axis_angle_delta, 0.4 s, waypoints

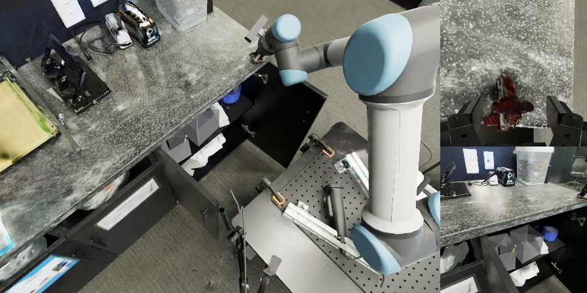R 746 -142 426, 49 -23 -84, 16 -92 34, 56. Camera 225 490 1231, 34 -29 -89, -64 -77 0

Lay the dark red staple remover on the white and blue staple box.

position: 0.0 0.0 0.0; rotation: -0.34 -0.15 0.93 0.1; gripper: 1.7
